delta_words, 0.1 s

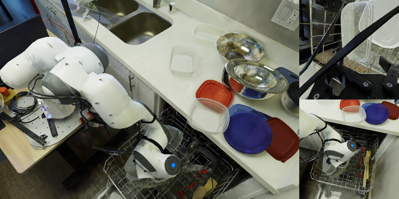R -34 1027 280, -34 92 21, 78 40 -48, 87. Camera 812, 0 82 57, 100 0 0

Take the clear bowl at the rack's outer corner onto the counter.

R left 7 down 26 away 5 tipnear 1 tipright 1
